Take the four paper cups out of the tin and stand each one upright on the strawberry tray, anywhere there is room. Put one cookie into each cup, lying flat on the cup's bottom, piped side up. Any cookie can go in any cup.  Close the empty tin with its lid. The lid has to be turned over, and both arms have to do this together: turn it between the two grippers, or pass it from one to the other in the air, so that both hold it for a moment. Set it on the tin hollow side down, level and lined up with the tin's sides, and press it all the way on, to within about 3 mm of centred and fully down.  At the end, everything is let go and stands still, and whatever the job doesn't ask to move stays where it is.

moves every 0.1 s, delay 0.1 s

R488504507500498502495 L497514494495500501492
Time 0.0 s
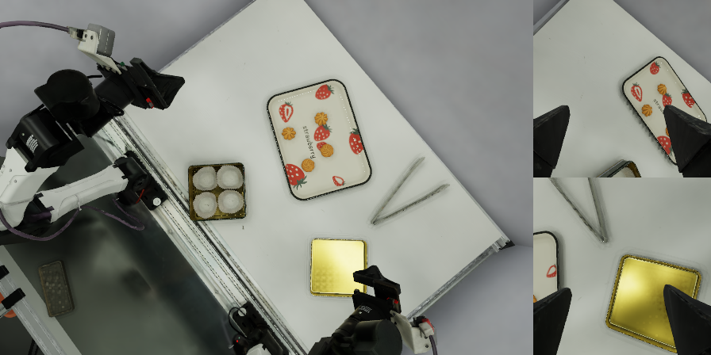C585 R567673198575558530517527405084 L445650315552533579582456464083

R477507514499496503495 L494528488490499502492
R474508515499495504500 L494532486489499502494
R469508516498495504492 L492536482487499502488
R469507513498497504492 L491535480487500501489
R465508515498496504494 L491539477485500501491
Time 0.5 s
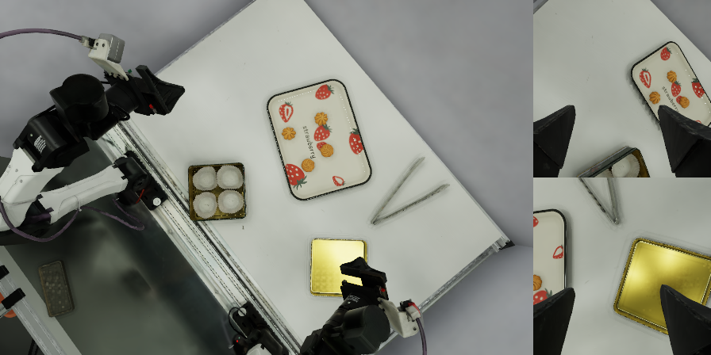C585 R559676205570562535524527407075 L443660312549543576585456470069

R472506511499498503500 L494532480487501501500
R473507509498498503493 L494533480486500501489
R472507510498499503493 L494535480485500501489
R466508514498497504494 L492542477484500502492
R473507511498498503500 L493534480487500501500
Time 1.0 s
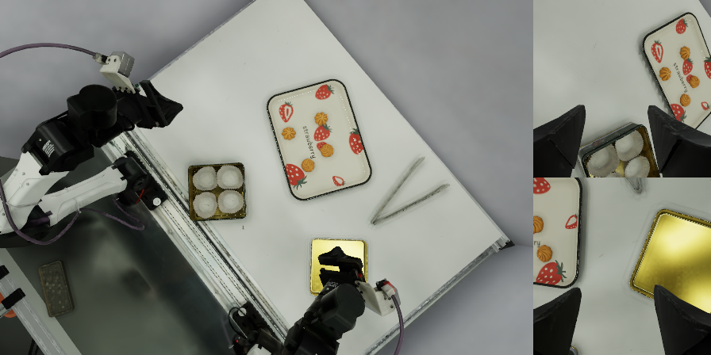C585 R547679213562567541530527409066 L440674306547557567586454478053

R475509510498499503492 L493533480486500501489
R475511511497499504493 L493534480486499501489
R469513516497497504495 L491540478484499502492
R475512512497498504500 L492534481486499502500
R475510512497498503493 L492533481486499501489
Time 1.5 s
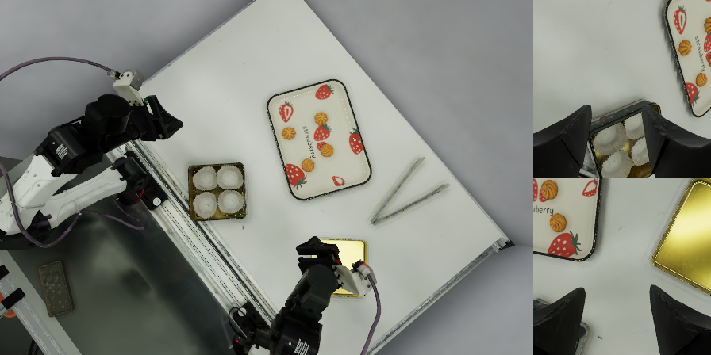C585 R532684221553572545537528412059 L437689298544571555588455487042

R474509513497499503493 L493533480486499501489
R468510518497497504494 L492540477484500501492
R475507515498498503500 L493532480486500501500
R477503516499498502492 L495526483488500501494
R475500518501498502493 L497521485490500500494
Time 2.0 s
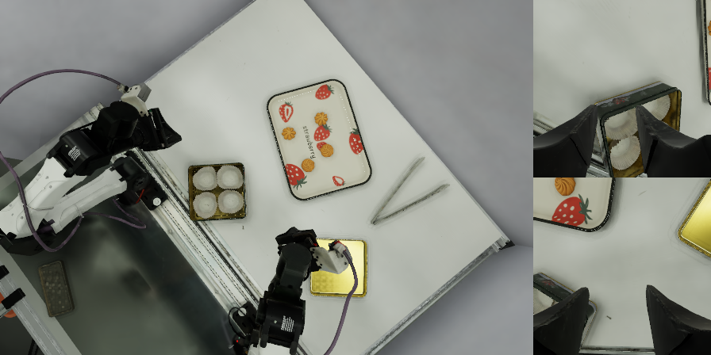C585 R522690226546577545541527413051 L434701292542578546589455495031

R468500523501496503495 L496522485490500500495
R477498518501498502500 L497517488492500500500
R477498520501498502492 L498509492495500500500
R475497521501497503492 L500502495
R466499526501495504494 L500501496
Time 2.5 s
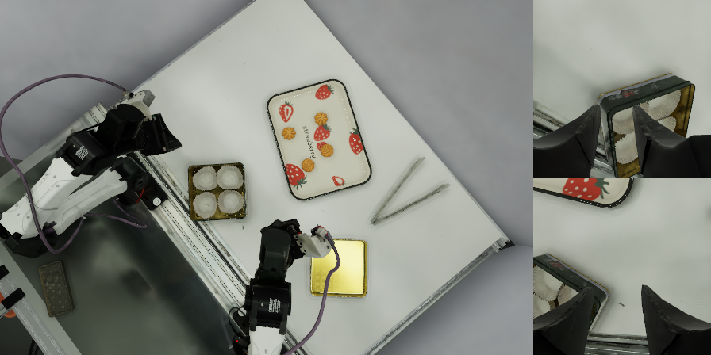C585 R511694233539580546545527415041 L432707289541582539590456499026

R474499520501497503500 L500501497
R473500520501496504493 L500501496
R470499522502496504493 L500501497
R463499528502494505495 L499501497
R469498524503495504500 L499501498
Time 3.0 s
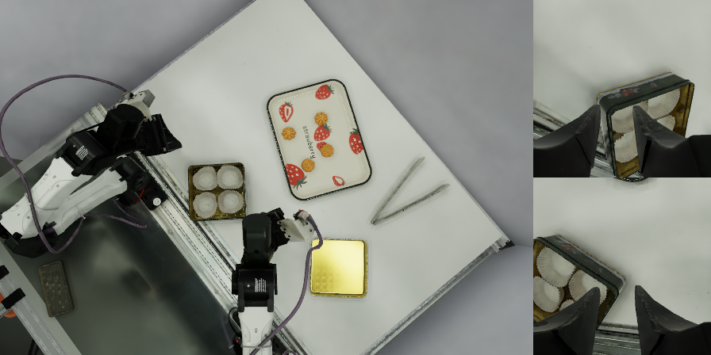C585 R500698239532583546549527417032 L433707288541583539590456500026

R470498525503495505493
R469497526504495506493
R461497532504494507494
R468497526503495505500
R467499526503495506492
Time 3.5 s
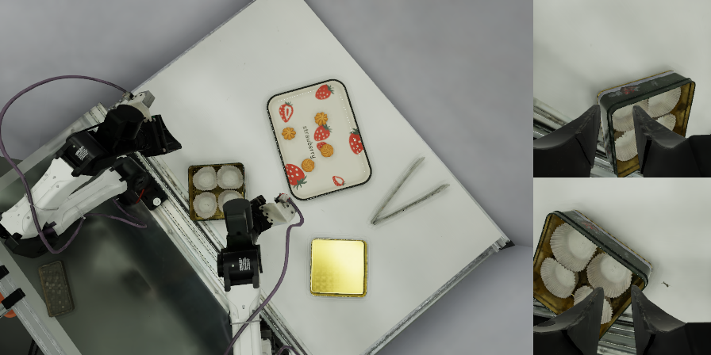C585 R488702247523586546554528421025 L432707288541583538590456500026

R467500526503495506493
R461502530503493507494
R468500525503494505500
R469504523503494506500
R472504521504495506500
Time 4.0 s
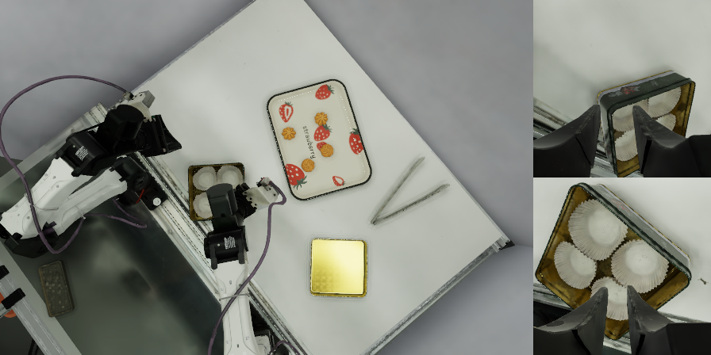C585 R477707254514588545558530424018 L432707288541583538590456500026

R471505523504495506500
R472505522504495505500
R476501520504495505500
R480498519504496504500
R483496517505497504500
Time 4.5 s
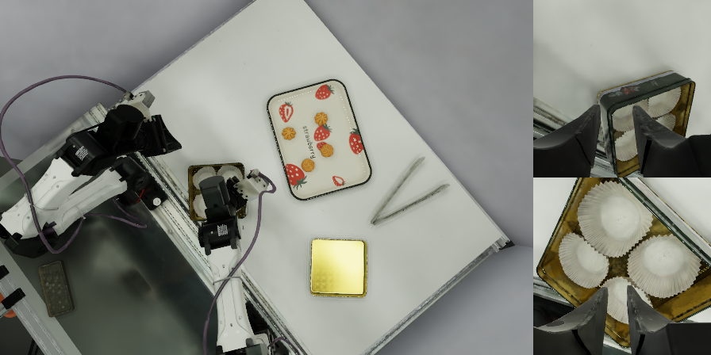C585 R469713258507589545560532427018 L432707288541583538590456500026

R485496516505497503500
R486497513504497503500
R487497513503497502500
R487498512503498502500
R486498513503498502500
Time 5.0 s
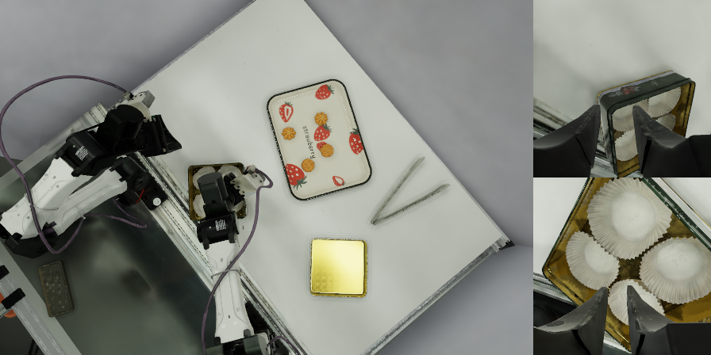C585 R466716261504589545561534428018 L432707288541583538590456500026

R488495511504498502500
R490493511504498502500
R493491510504499501500
R494491510504499501500
R494491509504499501500
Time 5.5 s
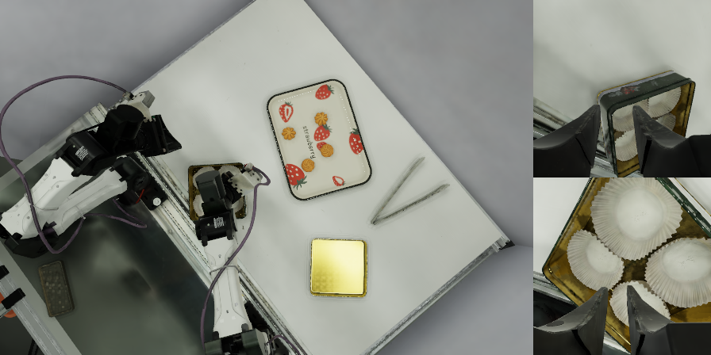C585 R464717261502589545562535429018 L432707288541583538590456500026

R494491509504499501500
R495492508503499501500
R496494506
R498498503
hold
R500502498
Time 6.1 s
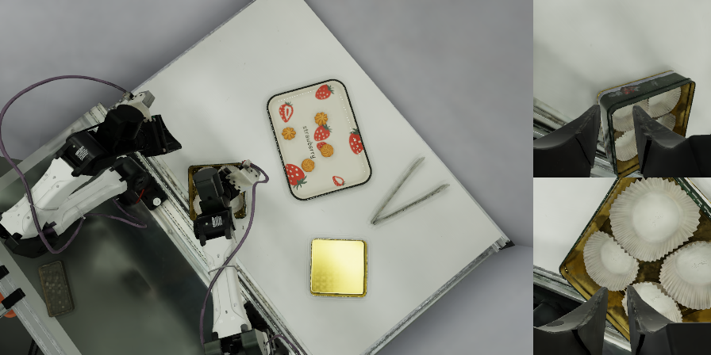C585 R463714264501587548562538431018 L432707288541583538590456500026

R500501498
R500501498
R501501498
R501501498
R501501498
R501501498
R501501499
R501501499
R501501498
R501501498
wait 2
R501501499
hold
R500512499
R499520499500501500500
R499526499
R498522502
R497518505
R497514507503502501500
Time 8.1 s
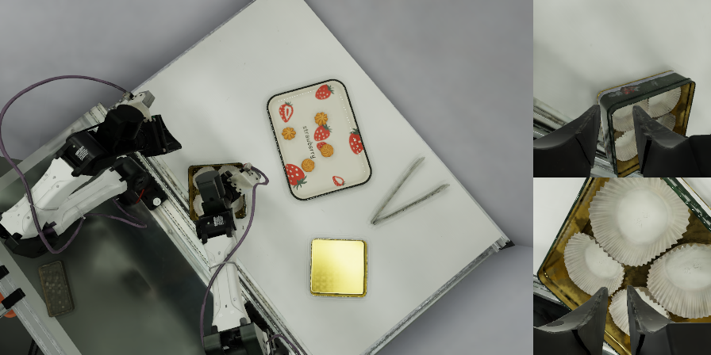C585 R463721262501589546562536430018 L432707288541583538590456500026

R497513506503502501500
R497513505
R498513505
R498510504
R499510504
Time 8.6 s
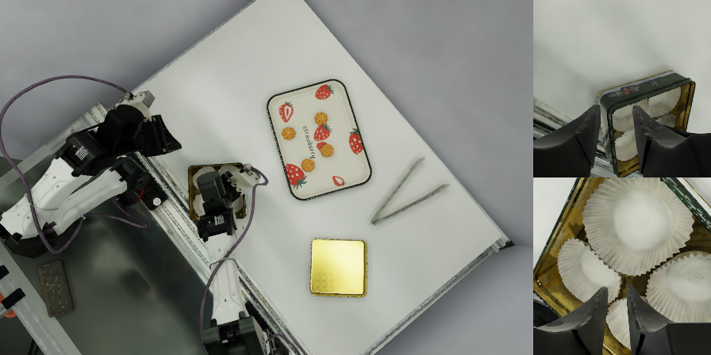C585 R462725263501588547562537431018 L432707288541583538590456500026

R499511504
R499510504
R499509503
R499506503
R499504503
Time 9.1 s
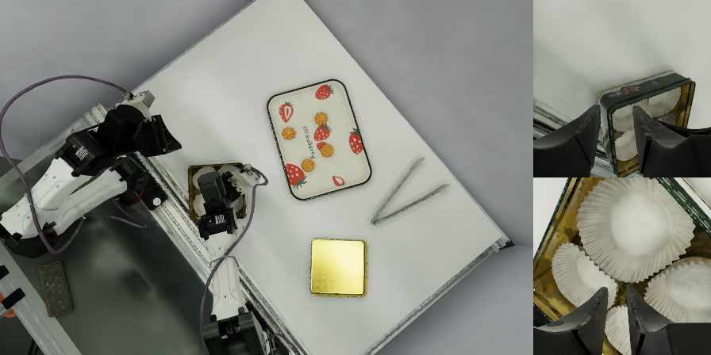C585 R462727263501588548562537431018 L432707288541583538590456500026

R499504502
R499504502
R499504502
R501503501
R501502501
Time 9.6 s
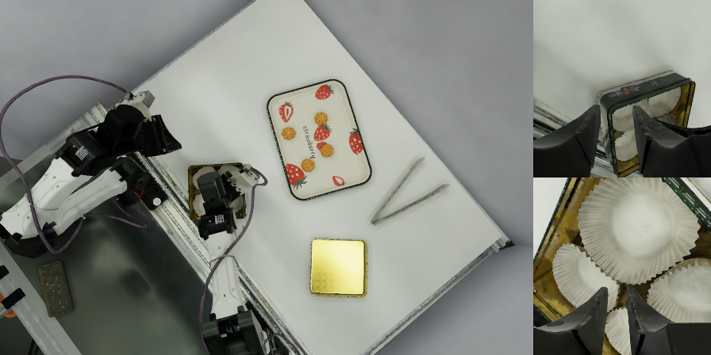C585 R462728264500588548561538431018 L432707288541583538590456500026

R502500501
R502499501
hold
hold
hold
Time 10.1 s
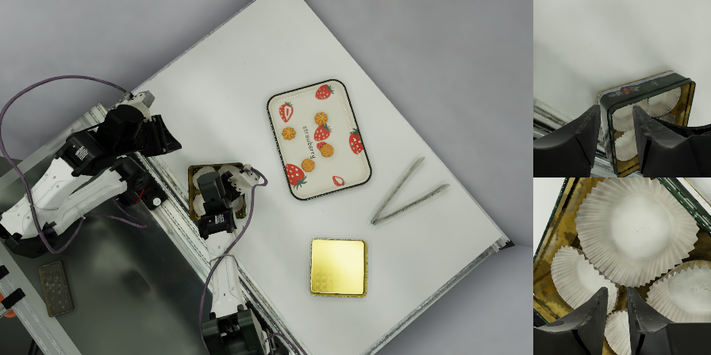C585 R462728264501587549561538430018 L432707288541583538590456500026

hold
R500499500500500500482
R500499500500500500482
R500499500500500500490
hold
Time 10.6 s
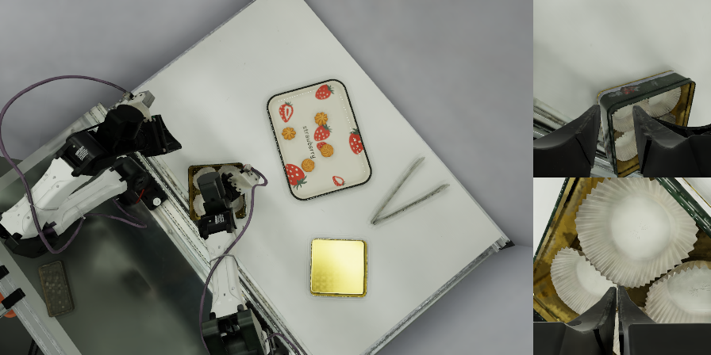C585 R462728264501587549561538430002 L432707288541583538590456500026

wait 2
R501484499
R501469498
R501465498
R502451499
R503441500
R504436498
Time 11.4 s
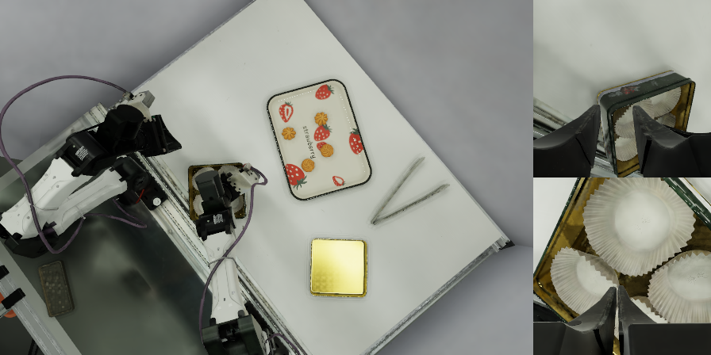C585 R462723263502588547561536429002 L432707288541583538590456500026

R505446497
R520460495 L508501494
R534472495 L516503489
R545477496499501500498 L523504484
R551478499 L526507484500497500500
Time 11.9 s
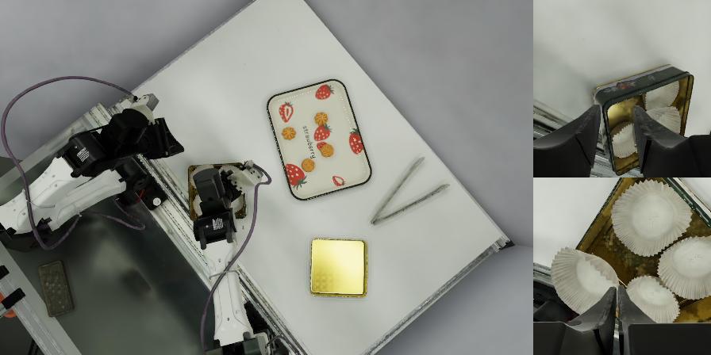C585 R467710264503588548560537429002 L435707285543583535589455496026

R548479500502499501498 L528508486501493500500
R544481501503497501498 L530508486501491499500
R531485499502496501498 L524505493502490499500
R531487499502496502498 L525506495502490498500
R533488499502496502498 L526508494503490498500
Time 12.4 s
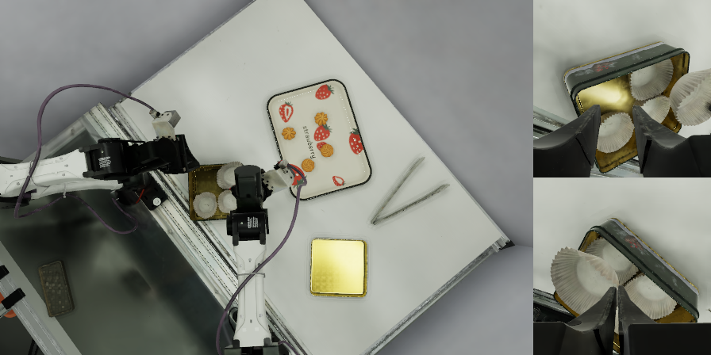C585 R487708264506588546556536425002 L446711275542585532590457495026

R539489500502497502498 L530511489503492498500
R533489500502497502498 L525509490503494498500
R534490501502497501498 L520507495503494497500
R533491502502496501498 L517505499503494496500
R539492504502497501498 L516504497503495496500
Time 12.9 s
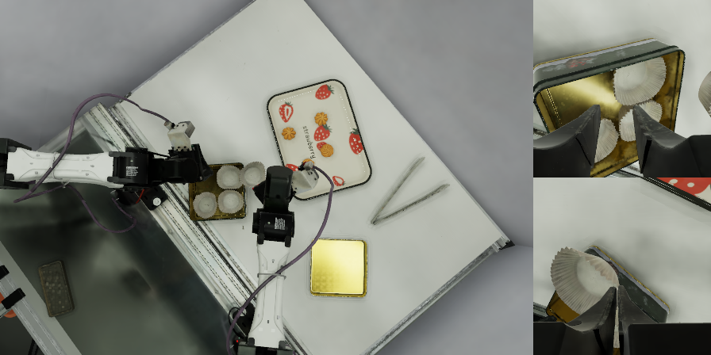C585 R501708264507588547555536424002 L454715270540585534591458498026

R533494504502497502498 L512506498503497499500
R535498503501497502498 L507504500503497500500
R534499503500496502498 L503501504503497499500
R539497504501496502498 L500499504503498499500
R532496504501497502498 L499499504503499500500
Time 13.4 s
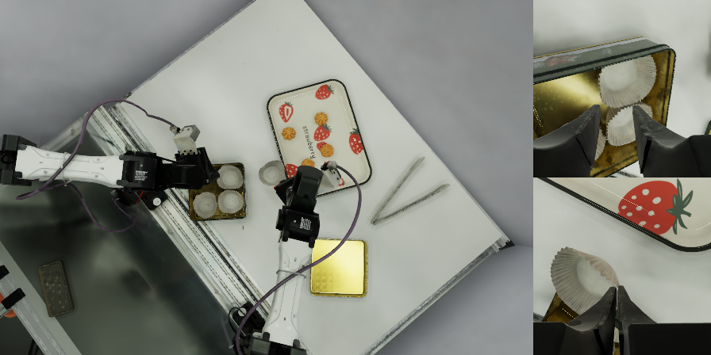C585 R515708265507588547553537424002 L458717268541584535590456500026

R534497502501497502498 L498500504503499501500
R534498502501497502498 L497500504503499501500
R539498504501496502498 L497500503503499501500
R532498502501497502498 L497500502
R534498501501497502498 L497501501
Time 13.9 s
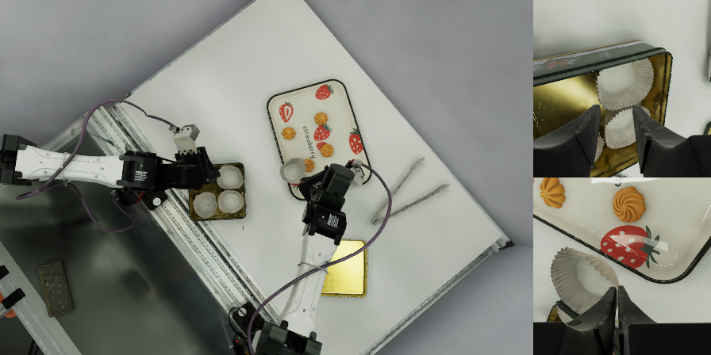C585 R533709266509588547551537422002 L459717269541583537589455500026

R533498501501497502498 L497501501
R539496503501497502498 L497501501
R532497502501497502498 L498501500
R534499500501497502498
R533499499500497502498
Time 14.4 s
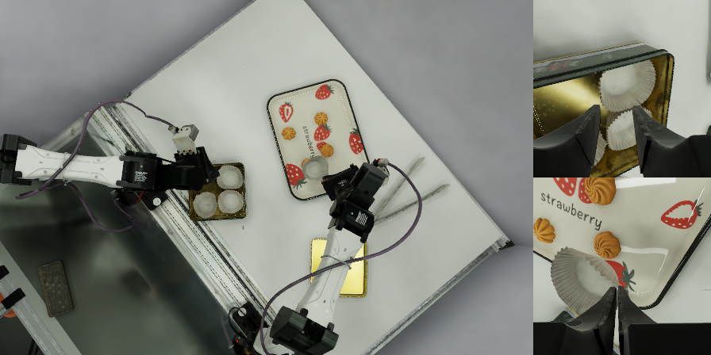C585 R546710267510588547550537421002 L458717269540583538590456500026

R539498502501497503498
R531498501501497503498
R531507497500497503498
R528514496500497503498
R524513499501496503498
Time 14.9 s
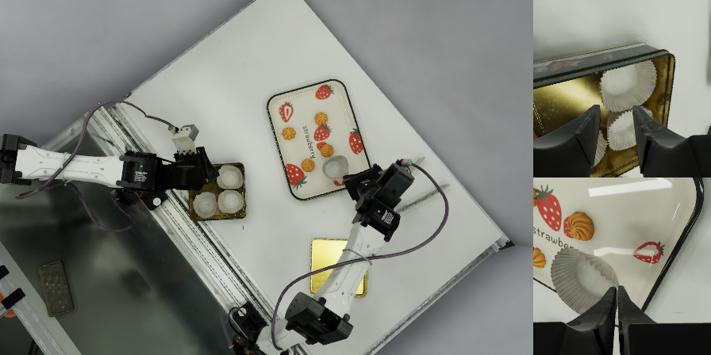C585 R561711268511588547548536420002 L458717269540583538590457500026

R514522500501496503498
R506527499501496503498
R500523500502496502498
R499520502503496501498
R499516504504497501498
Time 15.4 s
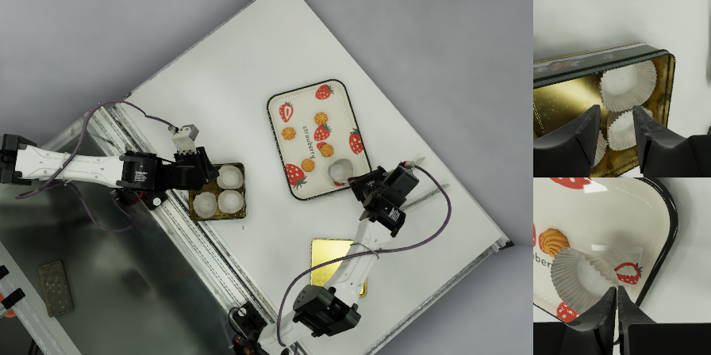C585 R565722267509589544548535420002 L458717269540583538590457500026

R501513505504497501498
R501508505504497501498
R501504504504497501498
R499503503504497501498
R498503502503497502498
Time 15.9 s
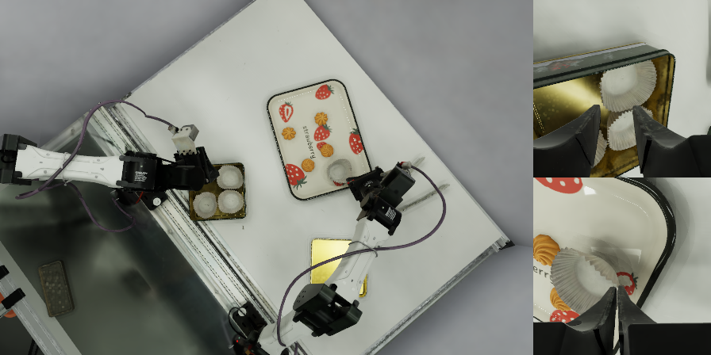C585 R566725267510588546549536420002 L458717269540583538590457500026

R498501502503497502524
R499498503503497502524
R499498502503497501521
hold
hold
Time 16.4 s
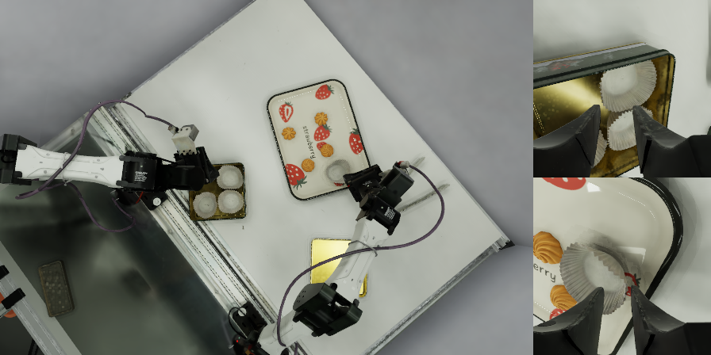C585 R565725268507588547550538422025 L458717269540583538590457500026

hold
R501501498
R503487494
R504473491
R504470491
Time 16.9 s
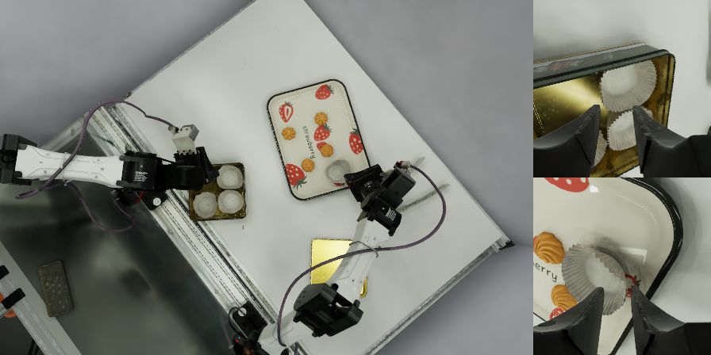C585 R566725268507587548551539423025 L458717269540583538590457500026

R495462497498498496506
R486462502497495492506
R482466503497495492505
R478471506497494490510
R479474507498495490509
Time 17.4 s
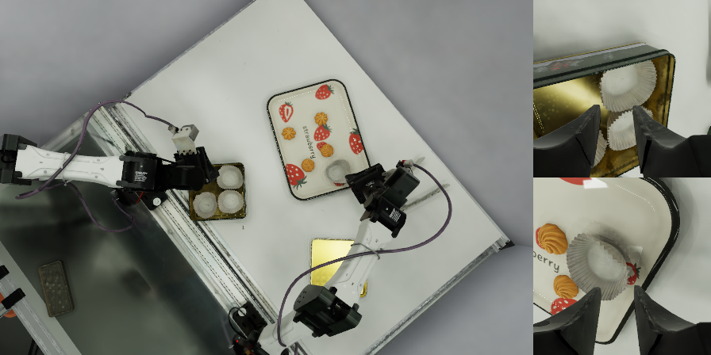C585 R564720267507589546554535423031 L458717269540583538590457500026

R483475507498496489507
R486478505498497490500
R489480503498497491500
R490481502499498492500
R491481502499498492500
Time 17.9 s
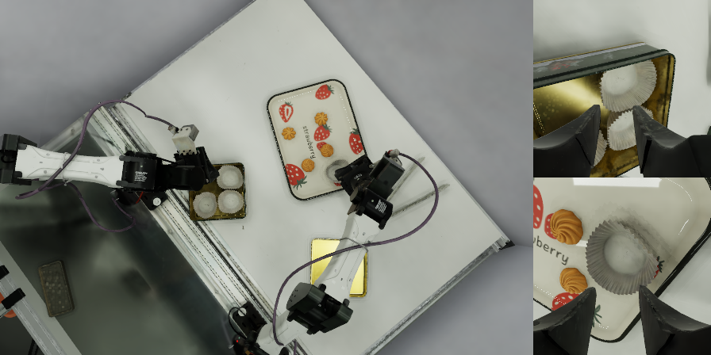C585 R558719271510589544561529426039 L458717269540583538590457500026

R490481502499498492500
R490481503499498492500
R492481502500499493500
R495481501501500494500
R498480499501500495500
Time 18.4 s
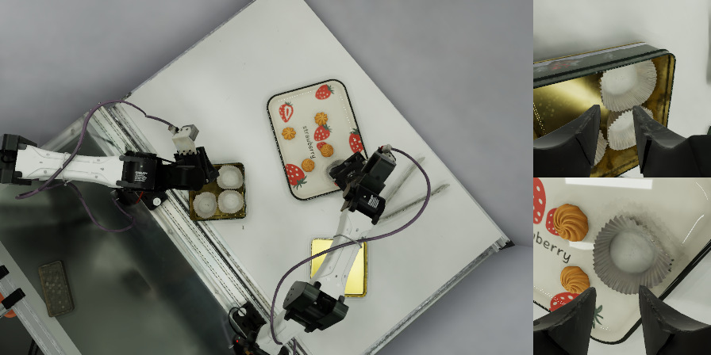C585 R555720272512590542564525428039 L458717269540583538590457500026

R499479500502501495500
R500478501502500495500
R500478501502501495500
R499480501502500496500
R498486501501500497500
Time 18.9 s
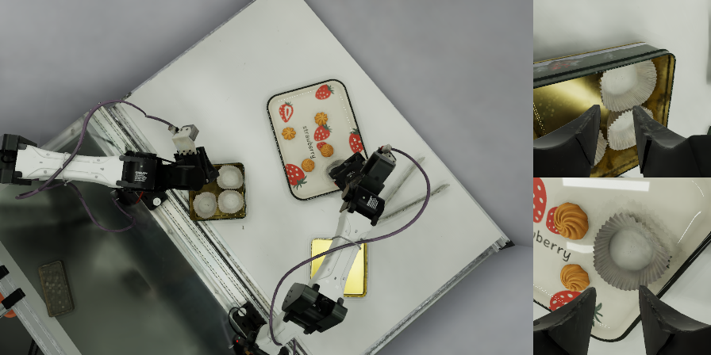C585 R555717272515589543565524428039 L458717269540583538590457500026

R498494500
R499502499
R500505499
R500504499
R501504500
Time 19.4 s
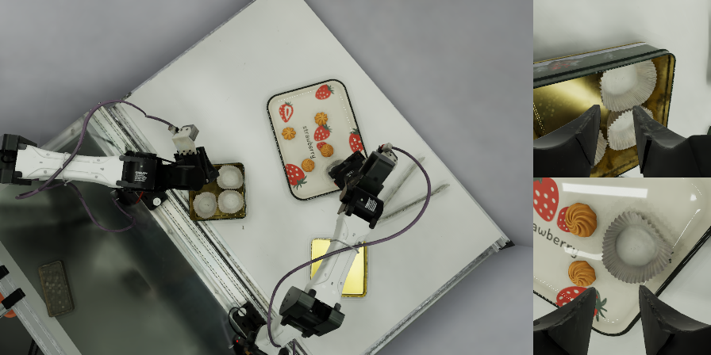C585 R555713272517588544566523428039 L458717269540583538590457500026

R501503501
R501503501
R501504501
R500506500
R500506500
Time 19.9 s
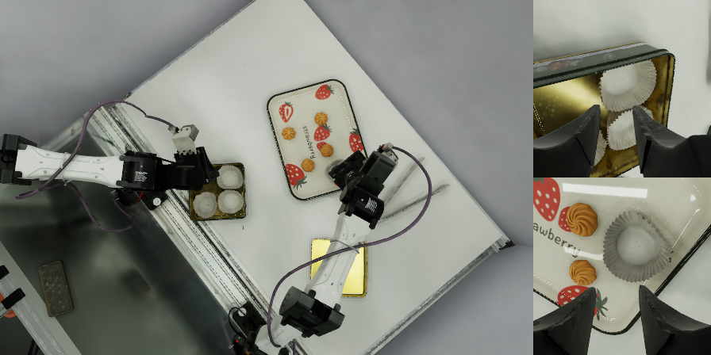C585 R555712272517588544566523428039 L458717269540583538590456500026

R500506500
R500506500
R500505500
R500503500
hold
hold
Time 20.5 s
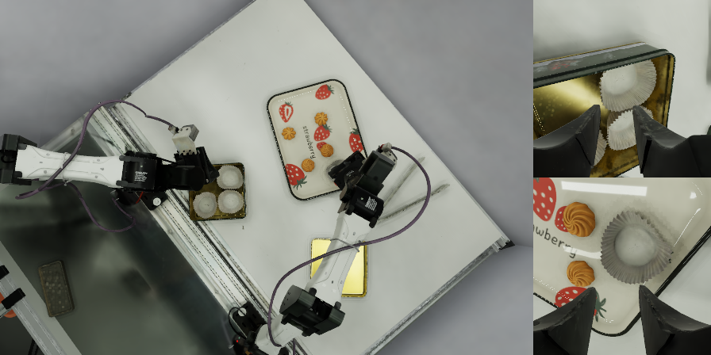C585 R555714272516589543565523428039 L458717269540583538590456500026

hold
R492501505499498497505 L501514500
R484503509498496494505 L503528500
R472505515496492489511 L503537499500499501500
R462506520495489485508 L503539499
R459508521494488482513 L507526499
R462510520493488481508 L508516500500499497500
